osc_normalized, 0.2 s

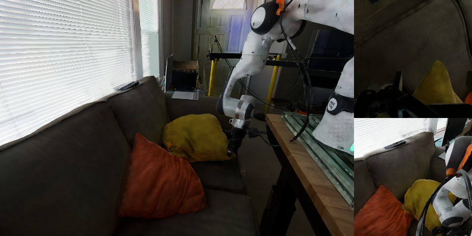R 249 -325 104, 14 25 -96, 45 85 28, 88. Camera 385 549 696, 20 -89 -40, -97 -22 2

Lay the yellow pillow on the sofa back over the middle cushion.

[0.000, 0.000, 0.000, 0.000, 0.000, 0.000, -1.00]
